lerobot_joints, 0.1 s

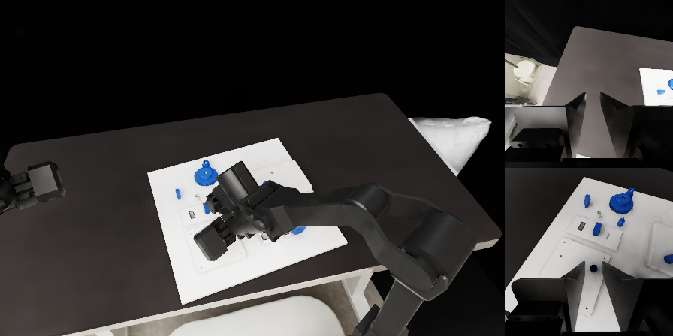R joints 31 92 46 -6 0 0, 335 -51 49, 53 31 -79, 51 -86 0, 25. L joints 10 82 74 -45 -1 -2, 370 318 201, 58 12 -81, 21 -98 1, 22. Camera -122 -4 708, 67 -16 -72, -23 -97 0
{"right_j1.pos": 30.9, "right_j2.pos": 92.2, "right_j3.pos": 45.8, "right_j4.pos": -6.0, "right_j5.pos": 0.1, "right_j6.pos": 0.1, "right_grip.pos": 29, "left_j1.pos": 10.1, "left_j2.pos": 82.3, "left_j3.pos": 73.6, "left_j4.pos": -45.3, "left_j5.pos": -0.9, "left_j6.pos": -2.1, "left_grip.pos": 25}

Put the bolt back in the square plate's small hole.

{"right_j1.pos": 31.0, "right_j2.pos": 93.3, "right_j3.pos": 45.0, "right_j4.pos": -4.2, "right_j5.pos": 0.3, "right_j6.pos": 0.1, "right_grip.pos": 30, "left_j1.pos": 10.1, "left_j2.pos": 82.3, "left_j3.pos": 73.6, "left_j4.pos": -45.3, "left_j5.pos": -0.9, "left_j6.pos": -2.1, "left_grip.pos": 26}
